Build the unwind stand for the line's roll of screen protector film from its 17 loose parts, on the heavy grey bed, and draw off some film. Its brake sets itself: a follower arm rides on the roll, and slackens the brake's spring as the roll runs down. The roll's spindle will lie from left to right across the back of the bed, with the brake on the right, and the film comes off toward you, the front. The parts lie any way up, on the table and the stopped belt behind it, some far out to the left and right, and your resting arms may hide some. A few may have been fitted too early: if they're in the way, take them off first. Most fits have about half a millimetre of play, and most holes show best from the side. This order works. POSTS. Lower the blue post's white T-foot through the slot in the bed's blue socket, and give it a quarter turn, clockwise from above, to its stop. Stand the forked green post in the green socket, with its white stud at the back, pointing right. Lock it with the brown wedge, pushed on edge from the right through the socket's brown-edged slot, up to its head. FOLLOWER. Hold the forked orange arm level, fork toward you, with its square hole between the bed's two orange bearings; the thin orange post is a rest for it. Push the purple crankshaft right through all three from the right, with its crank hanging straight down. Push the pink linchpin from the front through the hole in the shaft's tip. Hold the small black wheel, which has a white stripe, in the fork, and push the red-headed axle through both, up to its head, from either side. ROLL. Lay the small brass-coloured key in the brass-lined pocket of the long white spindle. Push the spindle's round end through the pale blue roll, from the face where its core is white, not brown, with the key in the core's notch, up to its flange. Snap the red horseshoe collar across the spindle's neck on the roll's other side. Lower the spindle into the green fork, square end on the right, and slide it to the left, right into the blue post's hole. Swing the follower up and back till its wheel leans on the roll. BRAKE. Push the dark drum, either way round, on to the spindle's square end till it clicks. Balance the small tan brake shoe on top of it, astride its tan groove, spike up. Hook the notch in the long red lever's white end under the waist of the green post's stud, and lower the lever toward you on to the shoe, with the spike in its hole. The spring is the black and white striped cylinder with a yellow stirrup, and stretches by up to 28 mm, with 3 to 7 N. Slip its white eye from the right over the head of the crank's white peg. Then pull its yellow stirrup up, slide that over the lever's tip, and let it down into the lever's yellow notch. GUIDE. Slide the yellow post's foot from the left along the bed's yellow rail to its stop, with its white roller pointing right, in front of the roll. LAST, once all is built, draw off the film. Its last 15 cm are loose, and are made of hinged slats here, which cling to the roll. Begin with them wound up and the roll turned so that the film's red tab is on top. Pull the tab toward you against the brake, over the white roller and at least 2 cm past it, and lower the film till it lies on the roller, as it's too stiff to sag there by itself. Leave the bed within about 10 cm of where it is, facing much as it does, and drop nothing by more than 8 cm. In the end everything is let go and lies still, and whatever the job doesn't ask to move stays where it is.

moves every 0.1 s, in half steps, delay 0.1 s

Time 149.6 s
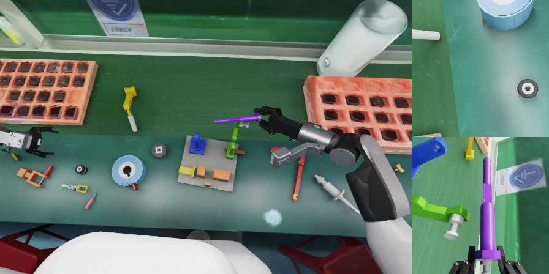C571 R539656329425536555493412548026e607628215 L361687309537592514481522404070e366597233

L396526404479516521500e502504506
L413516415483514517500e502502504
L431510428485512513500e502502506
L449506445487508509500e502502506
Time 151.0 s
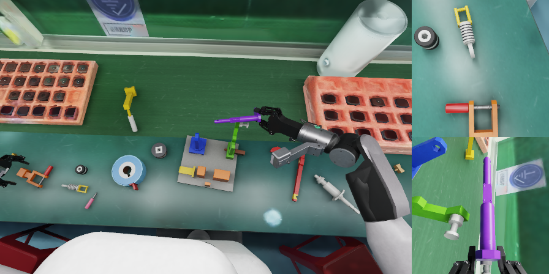C571 R539656329425536555493412548026e607628215 L335695285521598492464500407070e367600236

L509554491502500496500e510540501
L509540487e506528498
L506518492e502512496
L504506496
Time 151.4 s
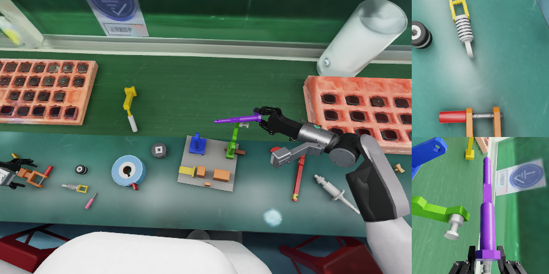C571 R539656329425536555493412548026e607628215 L336703284522597493464502407070e369606237

L502502500
hold
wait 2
L500504500500500500496
L500508500
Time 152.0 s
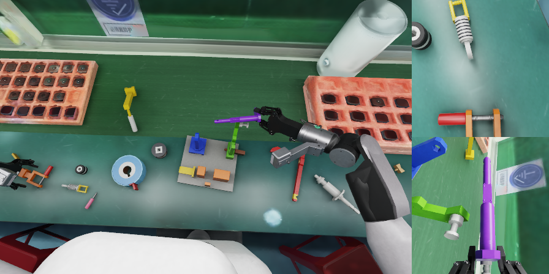C571 R539656329425536555493412548026e607628215 L336704284522597493464502407069e369607237

L504508500
L504508500502500502500
L504510500
L502508496
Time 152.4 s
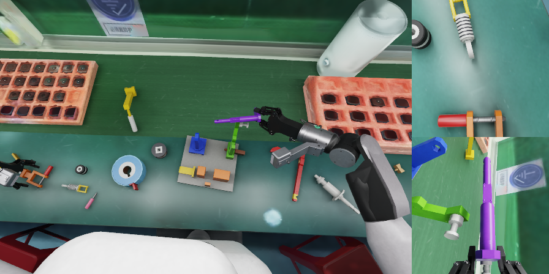C571 R539656329425536555493412548026e607628215 L336705284521598494464502407066e369607236

L502508498500500500488
L502508500500500500488
L504510500500500500493
L502506500
